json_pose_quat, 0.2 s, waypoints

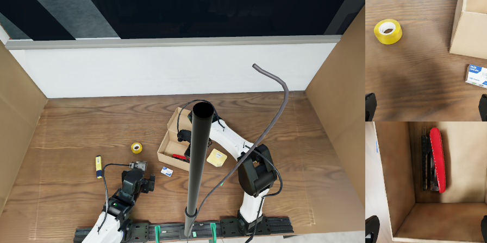R 306 -50 125, -2 26 -96, 88 -45 -14, 93. L 226 176 104, 78 -15 -61, -20 -98 -2, 88. Camera -119 28 1008, 56 -4 -83, -5 -100 1
{"right": {"position": [0.306, -0.050, 0.125], "rotation": [0.119, -0.848, -0.513, -0.057], "gripper": 0.093}, "left": {"position": [0.226, 0.176, 0.104], "rotation": [0.036, 0.893, -0.095, 0.438], "gripper": 0.088}}

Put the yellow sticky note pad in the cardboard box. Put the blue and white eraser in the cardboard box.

{"right": {"position": [0.302, -0.091, 0.138], "rotation": [0.094, -0.867, -0.475, -0.118]}, "left": {"position": [0.238, 0.154, 0.113], "rotation": [0.047, 0.892, -0.116, 0.434], "gripper": 0.087}}
